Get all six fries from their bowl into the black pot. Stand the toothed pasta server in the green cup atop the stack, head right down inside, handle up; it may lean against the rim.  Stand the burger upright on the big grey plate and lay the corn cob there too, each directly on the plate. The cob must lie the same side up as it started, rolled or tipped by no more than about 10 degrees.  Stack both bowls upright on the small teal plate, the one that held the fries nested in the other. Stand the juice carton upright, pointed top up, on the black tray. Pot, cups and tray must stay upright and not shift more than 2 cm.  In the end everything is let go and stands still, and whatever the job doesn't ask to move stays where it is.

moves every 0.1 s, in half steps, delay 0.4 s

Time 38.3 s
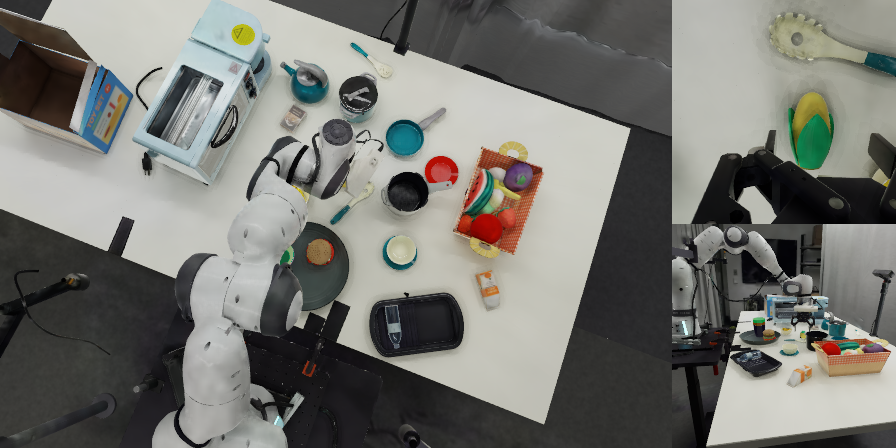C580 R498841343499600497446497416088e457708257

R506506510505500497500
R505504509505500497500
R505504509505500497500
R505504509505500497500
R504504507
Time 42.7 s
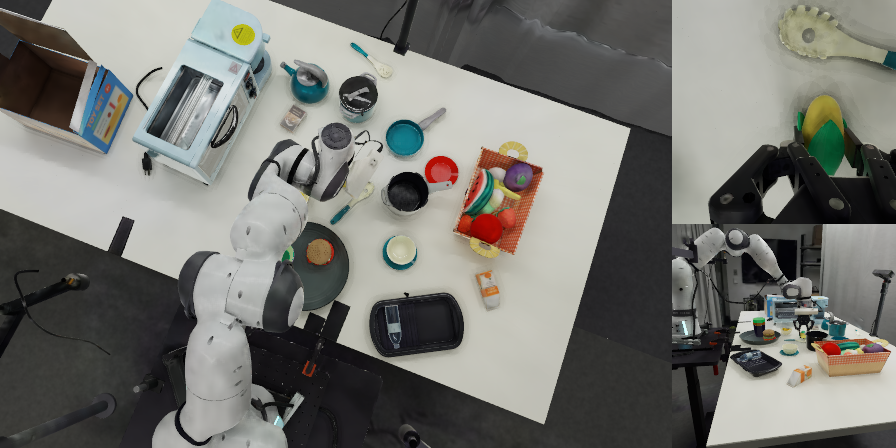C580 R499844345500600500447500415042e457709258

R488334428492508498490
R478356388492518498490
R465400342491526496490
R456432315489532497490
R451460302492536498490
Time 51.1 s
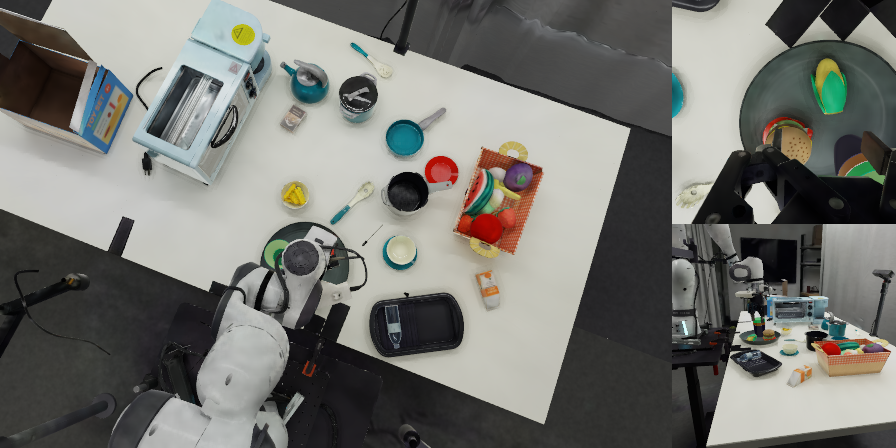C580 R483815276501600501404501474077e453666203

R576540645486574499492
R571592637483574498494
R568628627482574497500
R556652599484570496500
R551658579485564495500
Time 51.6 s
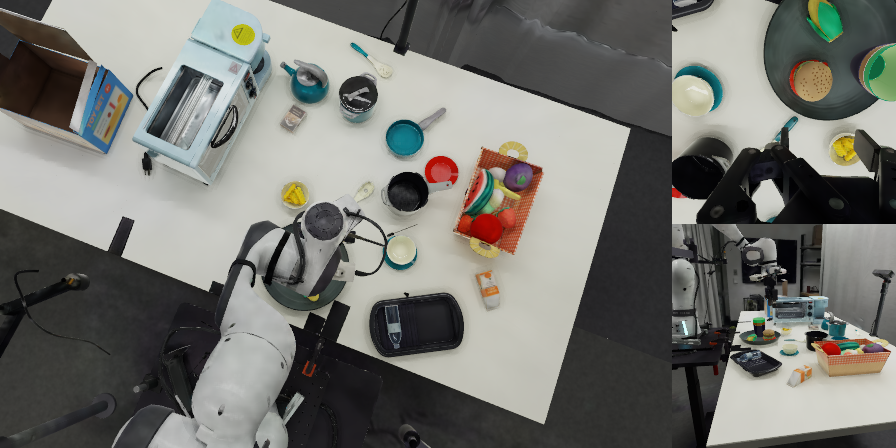C580 R492796297498600507402497517062e453667202

R541642557488554495500
R535624544492546495500
R526592533495536496500
R521566527496528498500
R516538519498518497500
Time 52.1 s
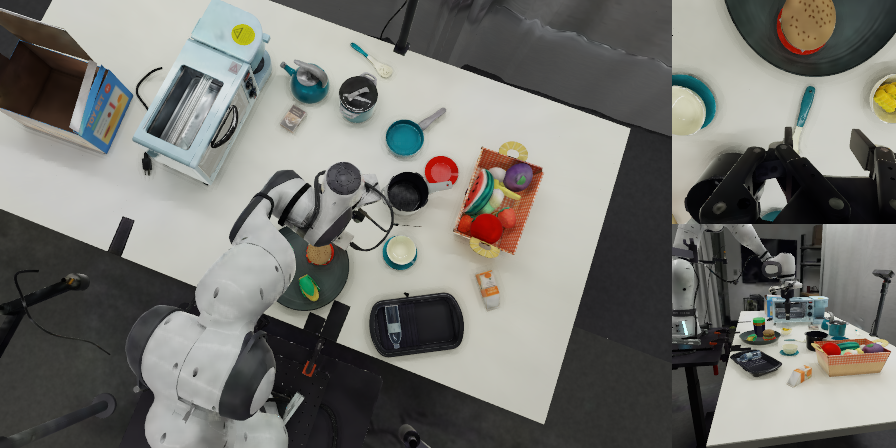C580 R501816316498600502417497556059e450680233

R511520514498512497500
R508510509498508497500
R505506504499508498500
R504508502497506499500
R503508501496506498500
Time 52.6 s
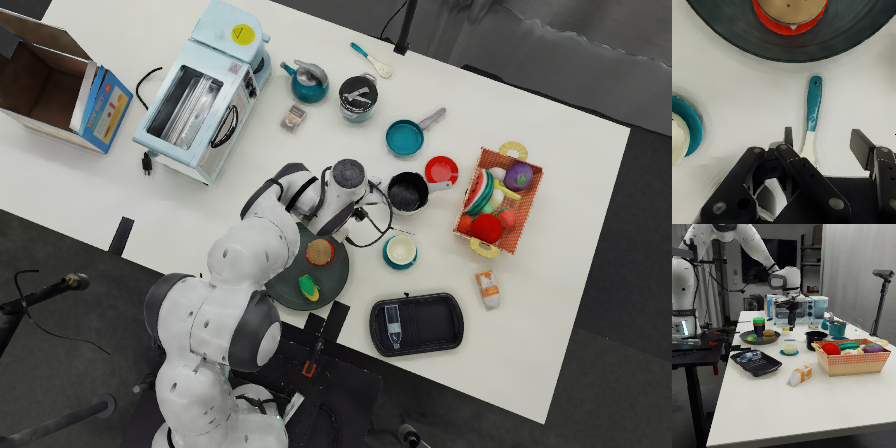C580 R504830320499600500428499569059e450691246

R503508501496506498500
R503508501
R502504499
hold
hold
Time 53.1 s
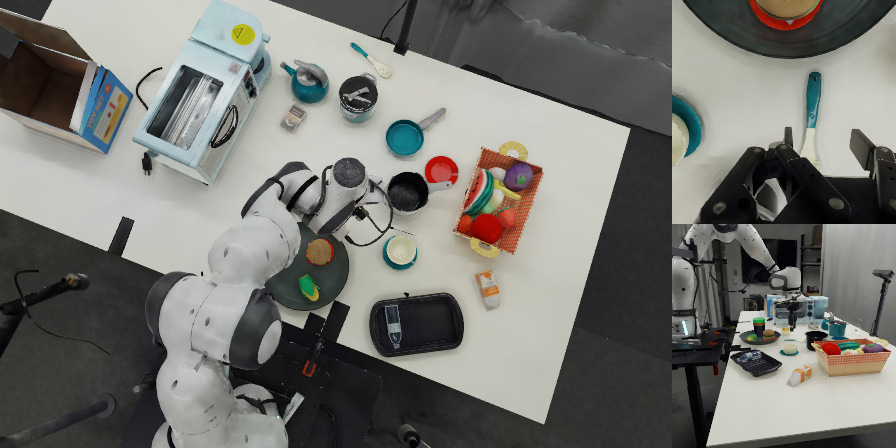C580 R505831321499600501430499571059e451691247

R500496496
R498496497
R498496497
R498496497
R498496497
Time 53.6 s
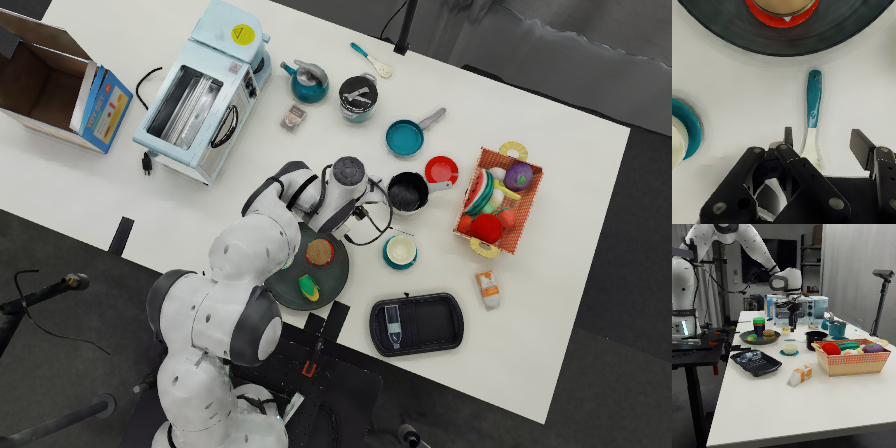C580 R505832322500600500431500572059e450693248

R500496496
R500496496
R501498497
hold
hold
hold
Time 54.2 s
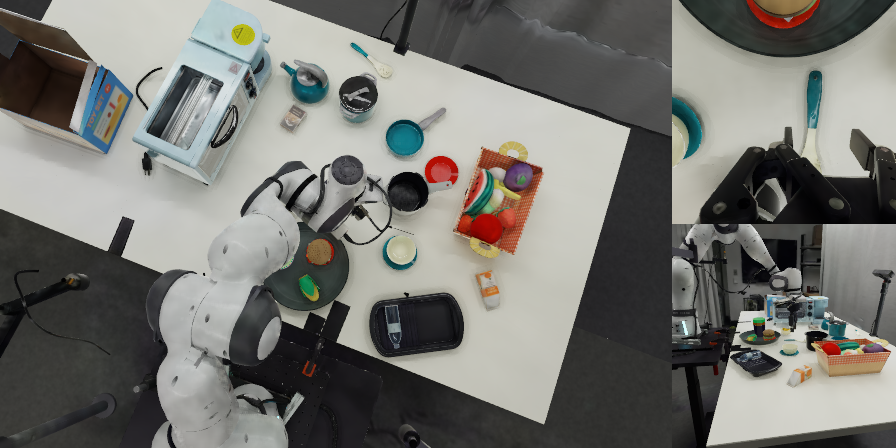C580 R505832322501600499430501572059e450693248

R497512499
R496528500
R495542499501502502500
R496554500
R498558504
R502560508504504500500
R506558515507504500500
R507556517509504499500
R507550517509502499500
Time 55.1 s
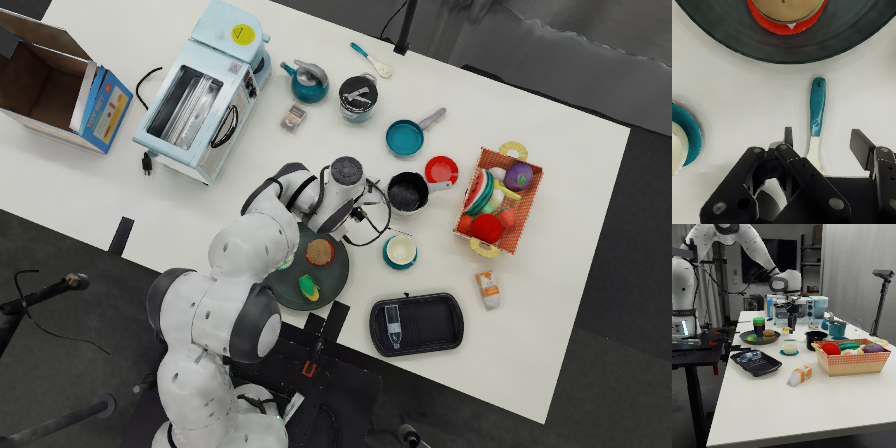C580 R504835320500600497430502572059e450694249

R509544516509502499500
R507534517507500500500
R507528517507500500500
R507522517507500500500
R507518517508500502500
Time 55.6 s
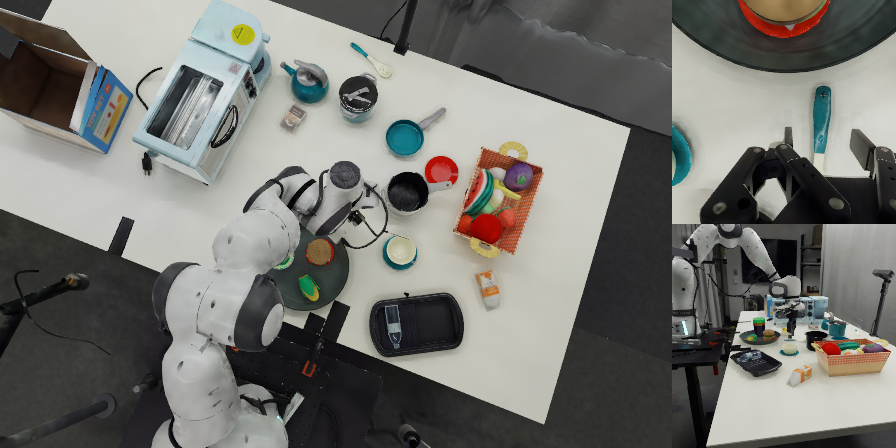C580 R503842319500600496431503573059e451698252

R506516515508500502500
R506516515508500502500
R505516513507500500500
R506516510507500500500
R504512507
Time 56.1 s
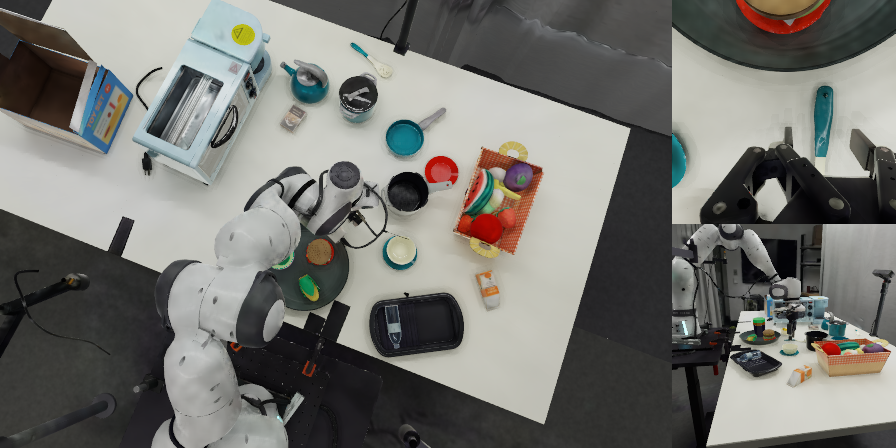C580 R504844319501600496431503573059e451700253

R502506503
hold
hold
R498496501
hold
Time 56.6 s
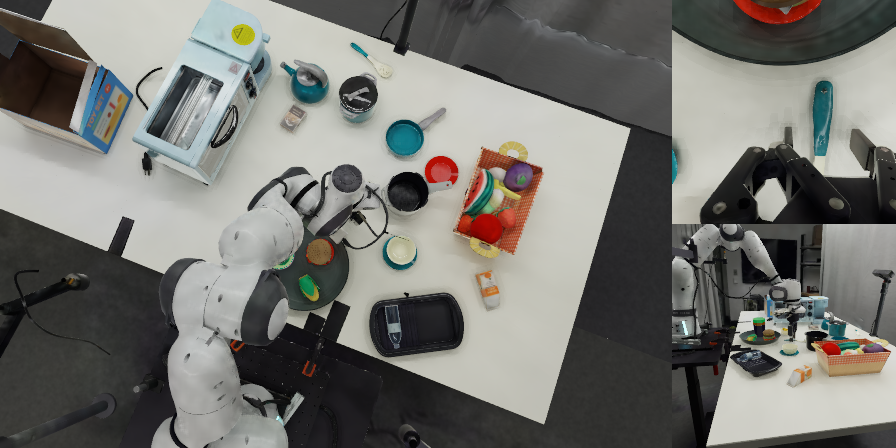C580 R504846321500600499432500573059e452701254

hold
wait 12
R499498498500500500460
R499498498500500500460
R499498498500500500460
R499498498500500500460
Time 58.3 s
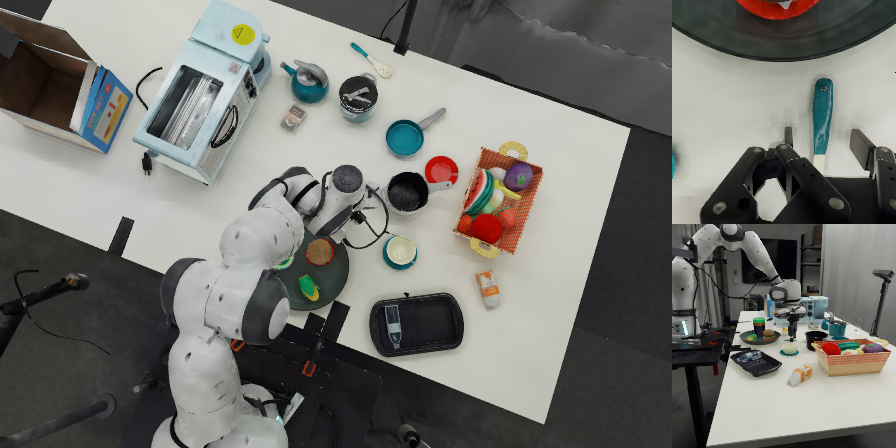C580 R505847321500600500432500573059e452701254

R498498497500500500462
R498498497500500500472
R499498498500500500481
R500500500500500500485
R500500500500500500485
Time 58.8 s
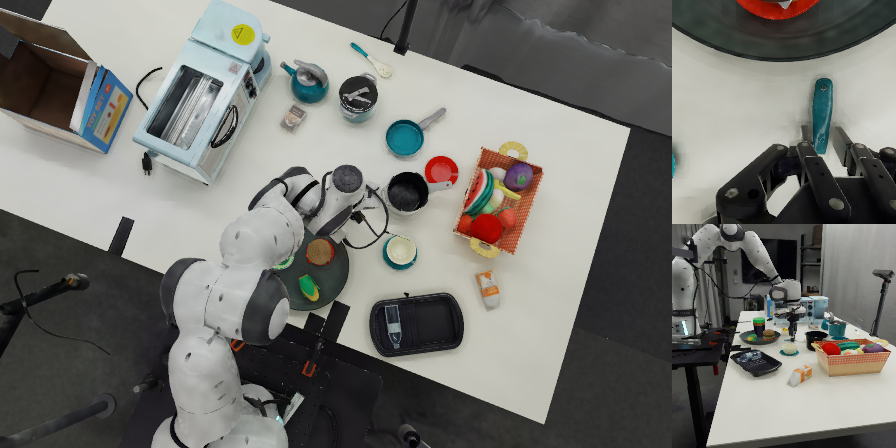C580 R505846321500600500432500573023e452701254

R500500500500500500485
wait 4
R499486503
R498474504
R495452508
R492434507
R484406500493502504490
R476384495488504507490
R465358476475512521490
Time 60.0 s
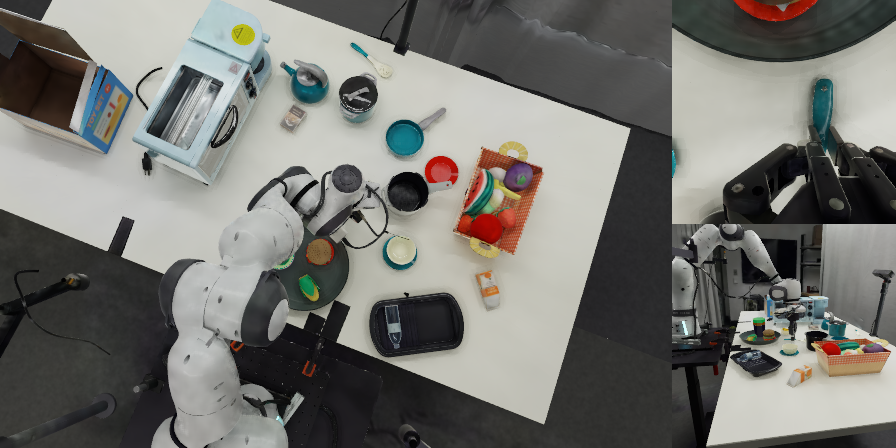C580 R504845322500600501431499573014e452700253

R457340463465520532490
R452330450457526541490
R454324446453528546490
R445336435452530552490
R439350427450530553490
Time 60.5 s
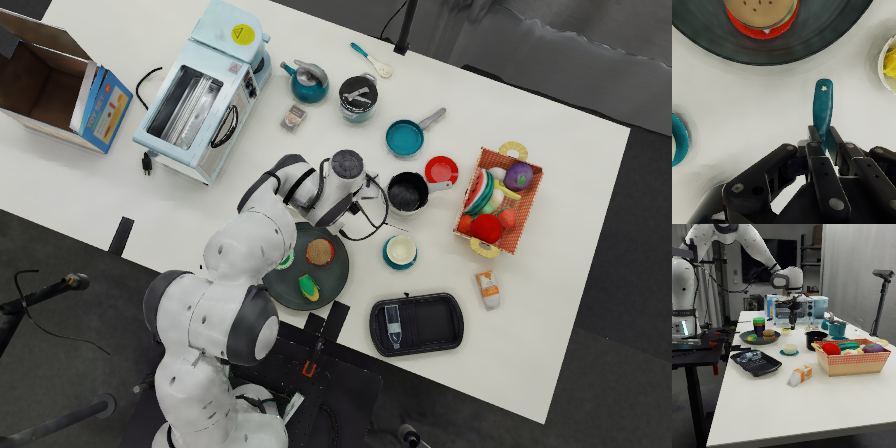C580 R499827323493600497433497574014e450692247

R421376417452532556490
R403394413454532560490
R386416405457532560490
R377430398459532561490
R376464396460532563490
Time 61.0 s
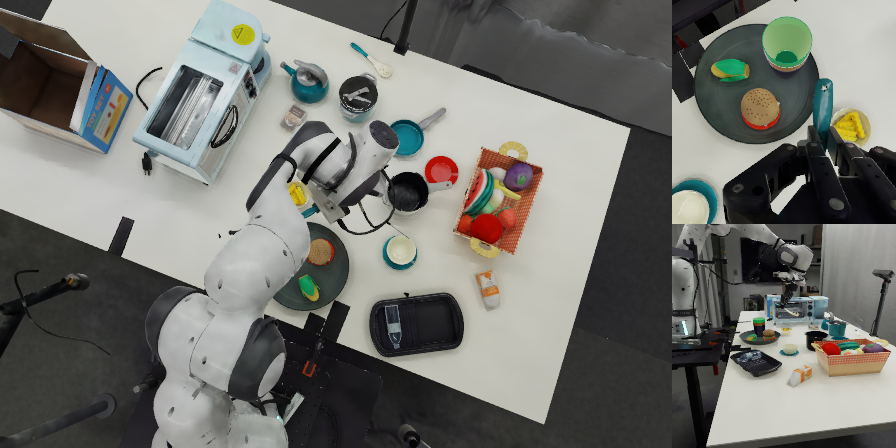C580 R485795311456587477446495584014e454683238

R377492394463534563490
R401524410467530559490
R424546426471528554490
R461562453480518537490
R490578476485510523490
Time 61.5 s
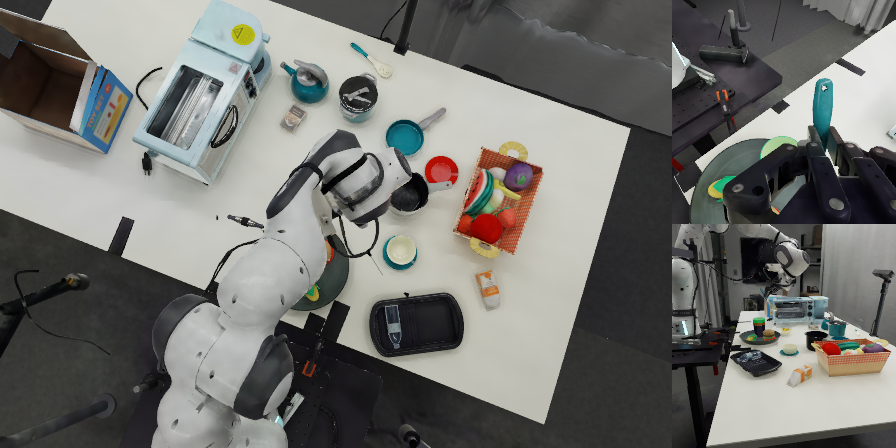C580 R462782295421554471463495593014e457681234

R509584492488504512490
R515588503490500506490
R520582507491498501490
R525578511492498498490
R526562513494498497490
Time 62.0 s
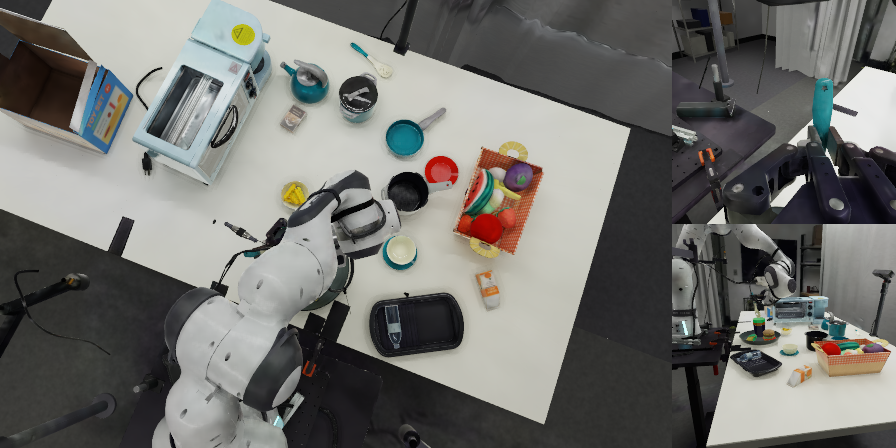C580 R449791283406528479477497597014e460684237

R523550512494500497490
R522538510495500499490
R521530508495500499490
R521524508494500497490
R518520508492498498490
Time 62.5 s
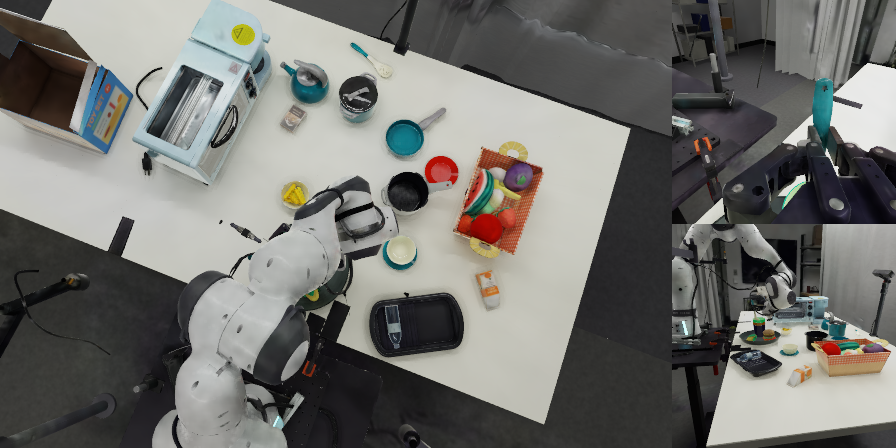C580 R449802282406526479477497597014e462692244

R518520508492498498490
R517520506492498498490
R517518506492500498490
R515516503492500498490
R512510500492500498490
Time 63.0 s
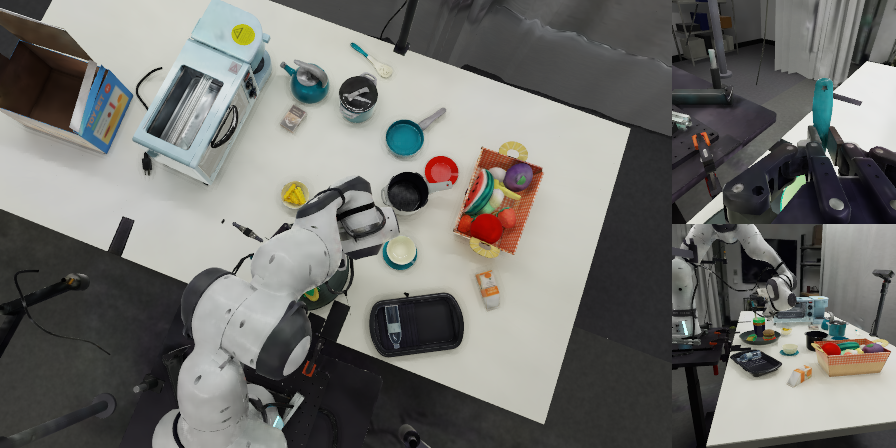C580 R450804283406526479477497597014e463693246

R506504499495498499490
hold
R500494496
R499492494
R500492493
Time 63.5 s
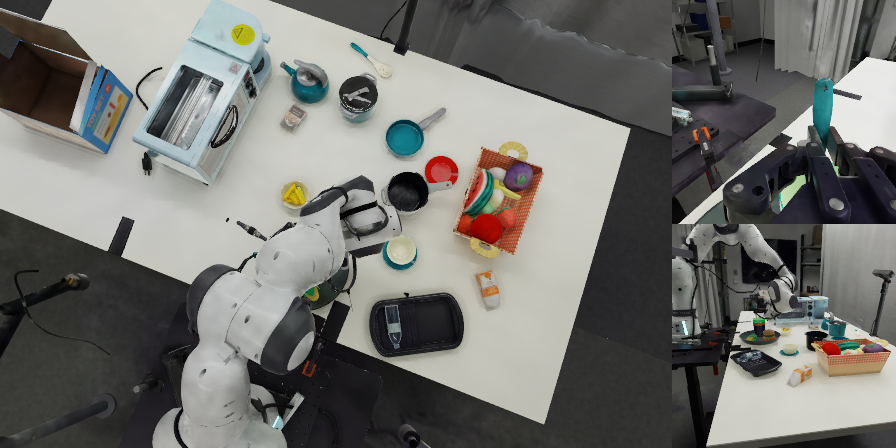C580 R452807284406526479478499598014e464696247

R499492494
R500492496
R498494497
R499494498
R499496498
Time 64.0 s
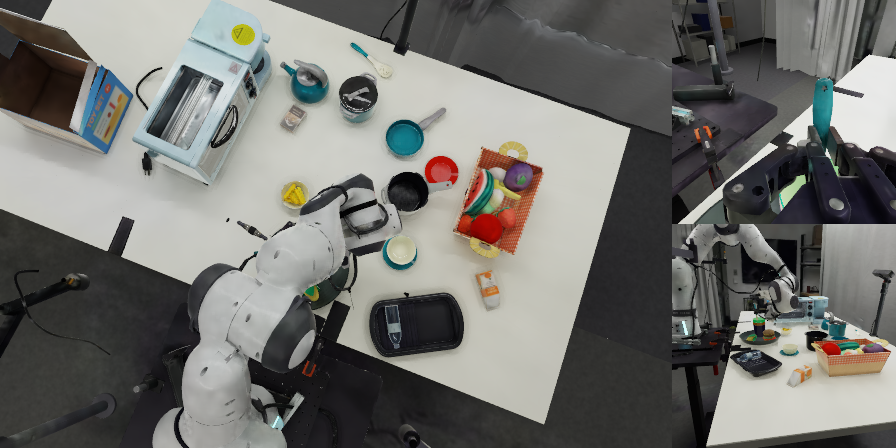C580 R452807284406526478477500597014e464696248

R500496500
hold
hold
hold
hold
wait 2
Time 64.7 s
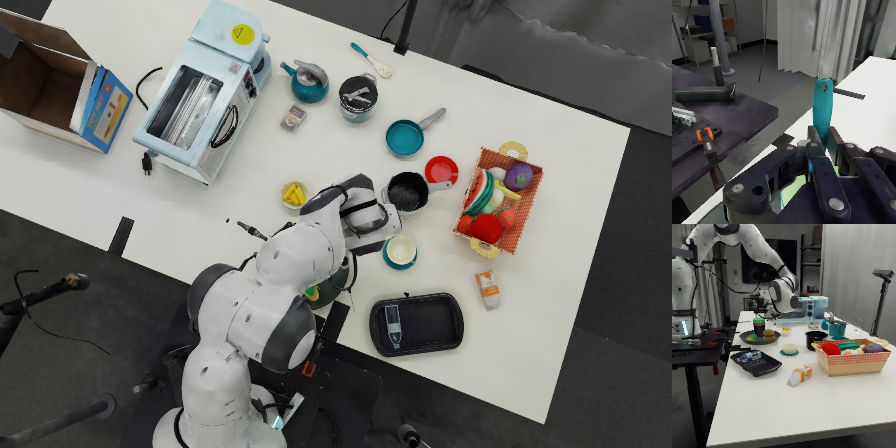C580 R452806284406526477477501597014e464696247

hold
R499508498
R499516498
R499520498
R499526498
R499528498
R500528500
R501526502500500500540
R501524502502500499540
R502524503502500499540
R502522503502500499535
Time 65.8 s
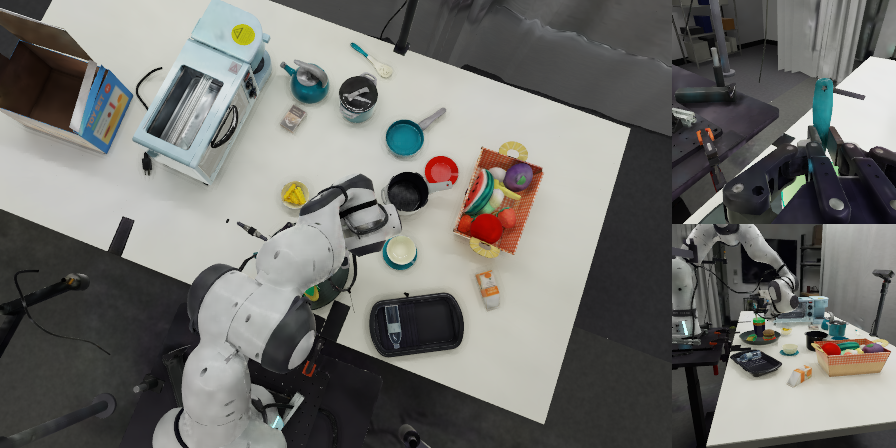C580 R452807284406526477477501597014e464696247

R500522504502500499527
R501518506503500501518
R502512508503502501509
R501506509
R501502509
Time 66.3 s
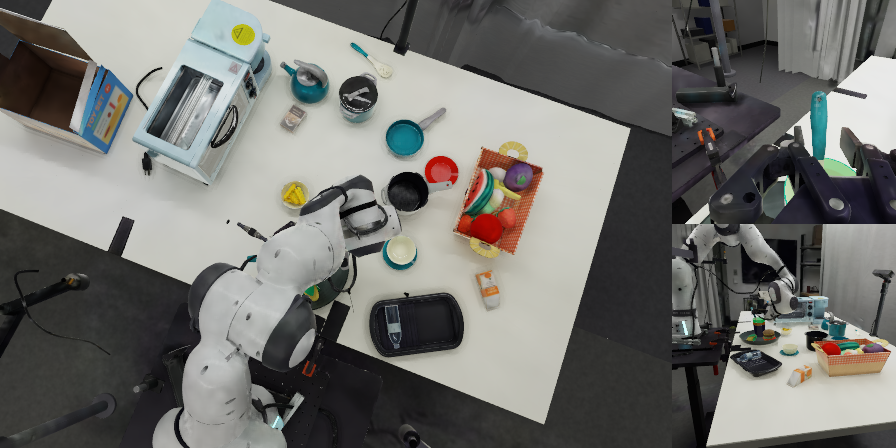C580 R452808283406525477477502597046e464697248

R501498509
R500496507
R499496503
hold
hold
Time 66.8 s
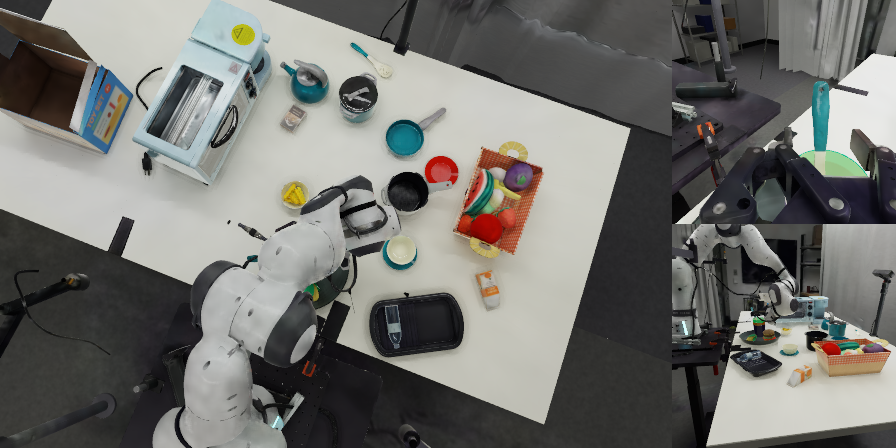C580 R452810283406526477476501597060e465699249

R519492505
R543484510
R571470535500504493500
R592458555500506488500
R589472596499518475510
R577490631498526462510
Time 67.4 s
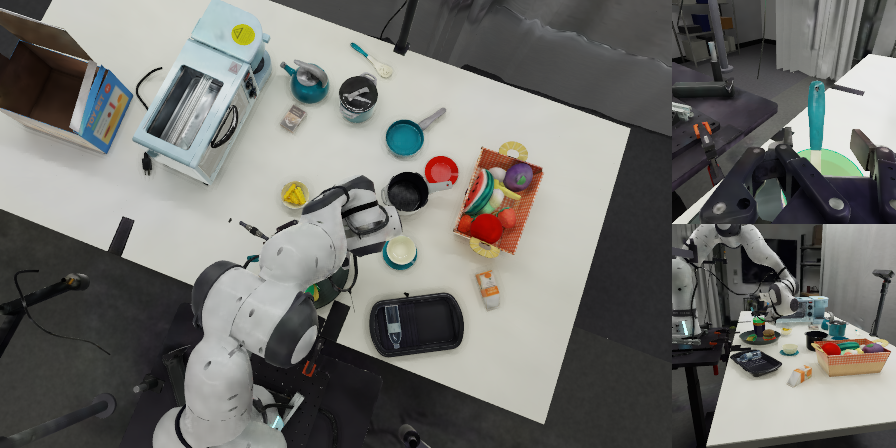C580 R453810284406526478478500597060e465699249

R560534650498532453526
R546570654496534446518
R534598633495534447517
R529618613492532451508
R524620584489528458500
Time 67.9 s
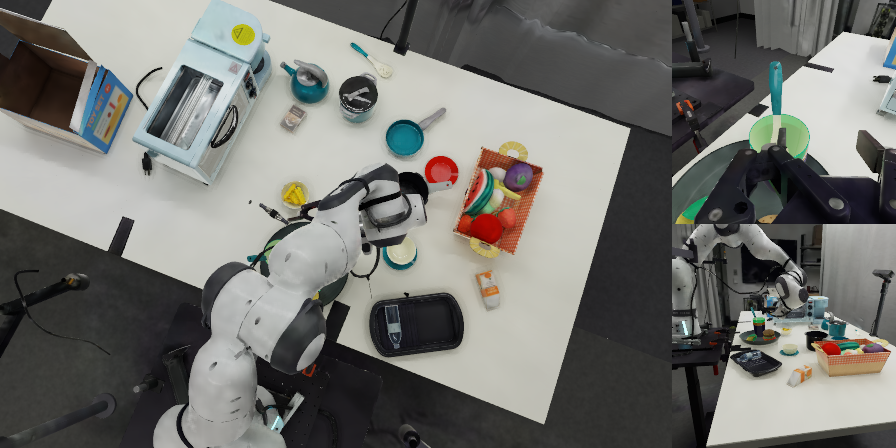C580 R469808301409540491489498599070e468699248

R524614565489524465500
R521588543490518471500
R519564533492514479500
R514536520494510485500
R510516513495506491500
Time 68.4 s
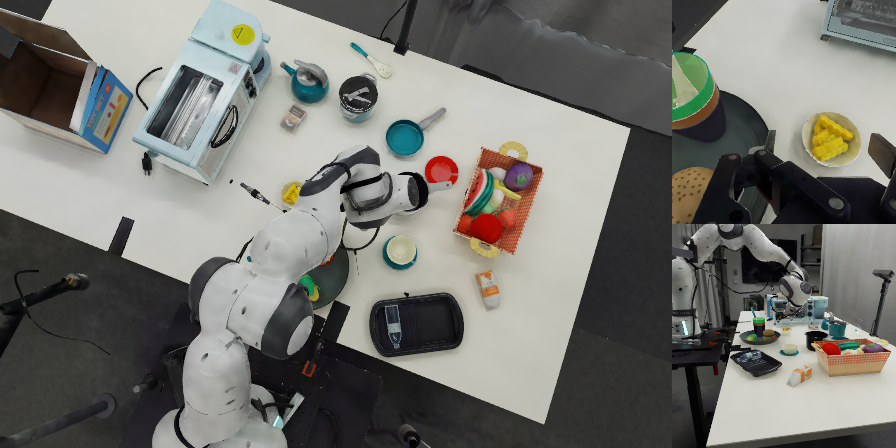C580 R475825324425566509510498599088e463702252

R507504508494504494500
R506500506495502496500
R505500504
hold
hold
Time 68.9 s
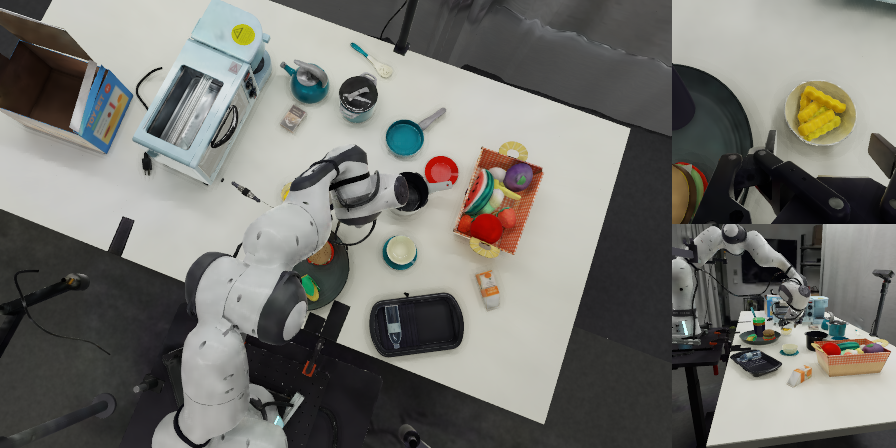C580 R477835329433573513517499598088e460706256

R498504501
R497504499
hold
hold
hold
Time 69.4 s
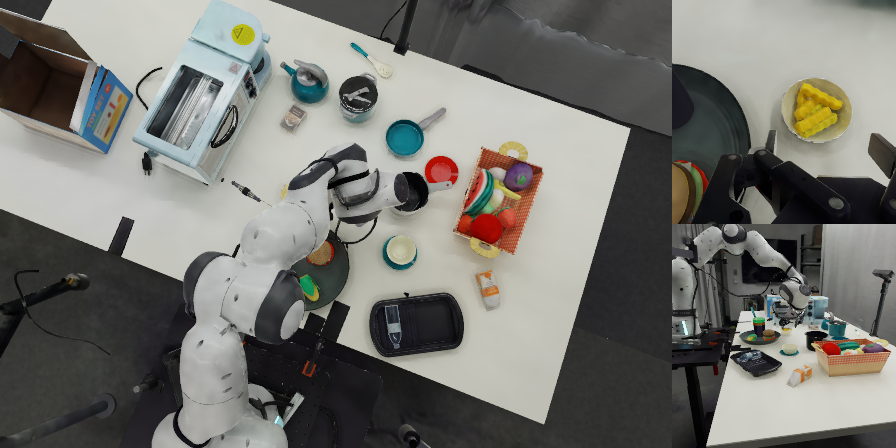C580 R478835330434574512518500598088e459706256

hold
hold
hold
hold
hold
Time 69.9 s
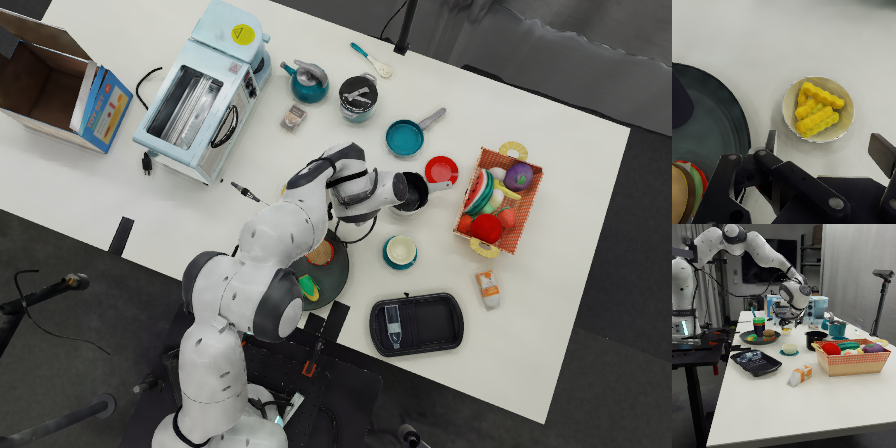C580 R478835329434575511518501598088e458707256

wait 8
R497512499
R497526502
R494540501
R494550501
R489544504
R486536508
R484522512
R484514512504498495500
R484510512503498494500
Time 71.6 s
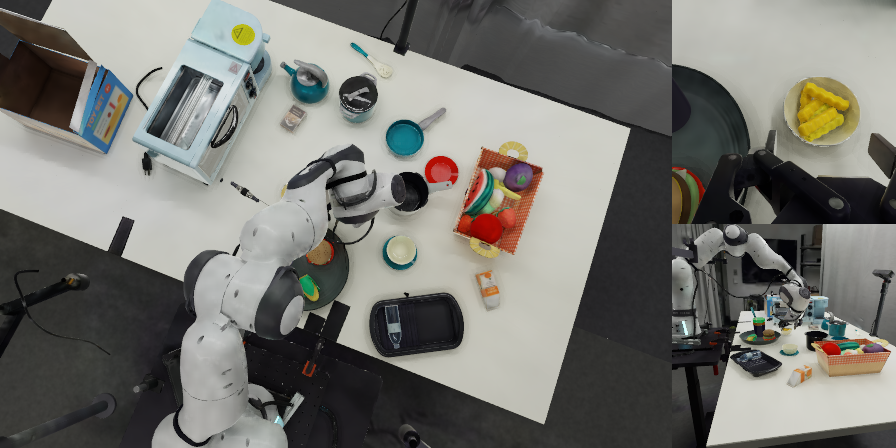C580 R476839329433573511519502598088e459709257

R483508510503500494500
R480506509502500492500
R477506509502500492500
R476504507502500492500
R476502503502502492500
